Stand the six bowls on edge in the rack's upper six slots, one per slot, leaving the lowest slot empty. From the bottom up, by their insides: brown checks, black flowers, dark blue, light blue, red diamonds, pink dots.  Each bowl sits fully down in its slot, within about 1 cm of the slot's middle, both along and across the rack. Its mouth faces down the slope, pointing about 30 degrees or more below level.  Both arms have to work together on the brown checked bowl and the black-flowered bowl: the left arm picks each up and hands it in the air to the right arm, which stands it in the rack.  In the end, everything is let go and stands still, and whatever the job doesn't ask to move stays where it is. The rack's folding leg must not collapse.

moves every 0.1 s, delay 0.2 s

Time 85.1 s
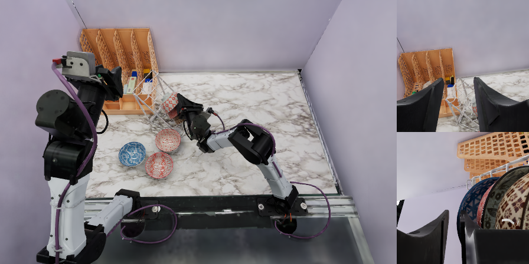C560 R477688402478487597466594505020 L444601356513482597599501486044

R519515489494496488500
R526513487495497490500
R522509491496498491500
R521505493495498488500
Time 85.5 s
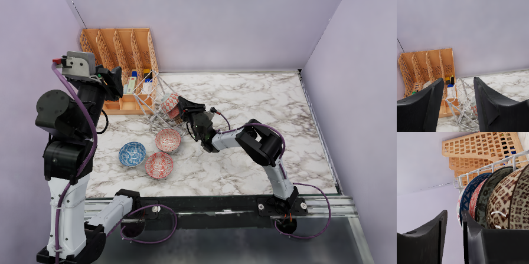C560 R479691400473496596476597497022 L444601356513482597599501486044

R519501493494497486500
R518501492494497486500
R519489493493497483500
R518482493491497480500
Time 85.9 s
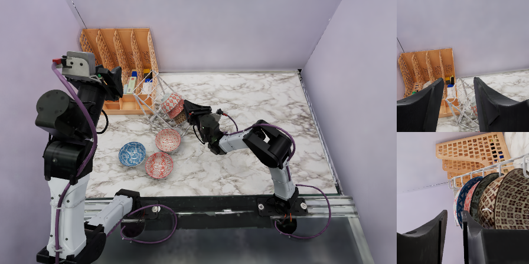C560 R486693396471502596484598493022 L444601356513482597599501486044

R514490494491497482500
R510497496493498486500
R505509499494498490500
R502517501494498491500
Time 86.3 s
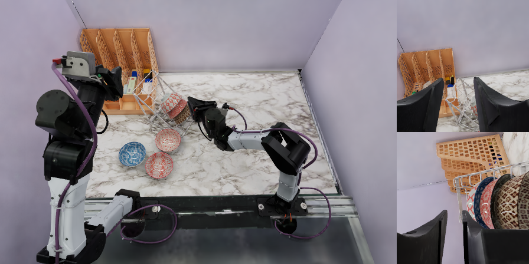C560 R491684394470507595493599490022 L444601356513482597599501486044

R502513501495499493500
R502509502497499494500
R502506502497500495500
R501501502499500497500
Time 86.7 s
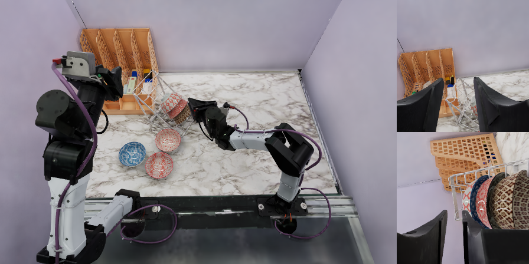C560 R491687394469512594499599487022 L444601356513482597599501486044

R500498501
R500494501
R500494501
R500494501
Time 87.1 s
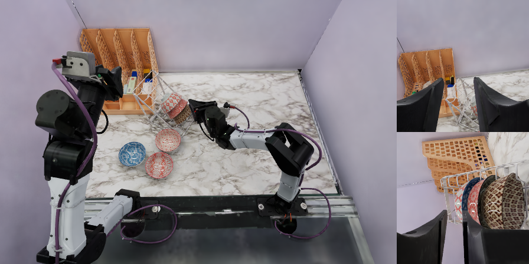C560 R492689394469516594504599484022 L444601356513482597599501486044

R500495500
R500496500
R500497500
R500497500
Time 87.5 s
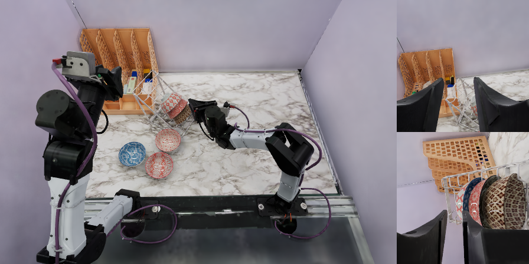C560 R492689394469516594503599485022 L444601356513482597599501486044

R500497500
R500497500
R500497500
R500497500
R500497500
R500497500
R500497500
R500497500
R501498500
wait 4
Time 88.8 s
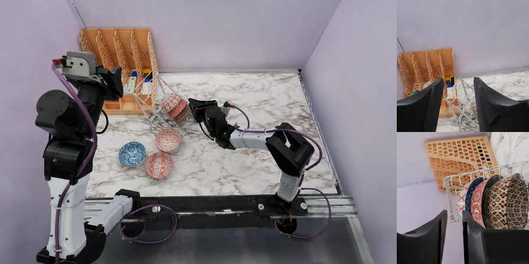C560 R492688394469515594503599485022 L444601356513482597599501486044

hold
R497500494500497496507
R494499488500495493507
R486498479500490486506
R478502472500486480500
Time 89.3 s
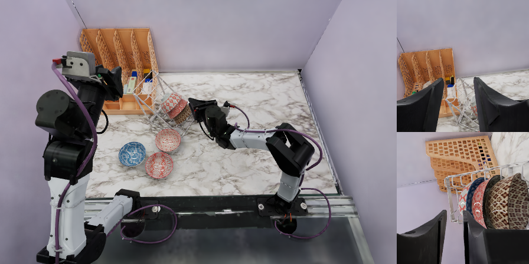C560 R492687394469514594503599486025 L444601356513482597599501486044

R469509468500482475500
R462515467500480473500
R460522469499480471500
R460527471499480470500
